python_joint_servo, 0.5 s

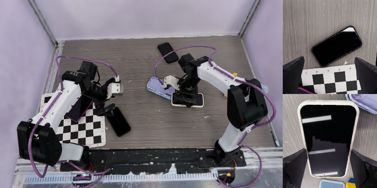R joints 22 97 71 -60 -12 -59, 272 -184 72, -3 22 -97, 99 -13 -6, 75. L joints -15 75 62 -63 40 70, 216 163 144, 0 -66 -75, -100 -1 1, 89. Camera -202 12 948, 50 3 -86, -2 -100 -4
right.servo_j([0.390, 1.700, 1.238, -1.050, -0.218, -1.036])
right.gripper.move(0.075)
left.servo_j([-0.256, 1.314, 1.074, -1.108, 0.694, 1.216])
left.gripper.move(0.089)

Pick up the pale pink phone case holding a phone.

right.servo_j([0.645, 1.556, 1.101, -0.979, -0.202, -0.918])
right.gripper.move(0.060)
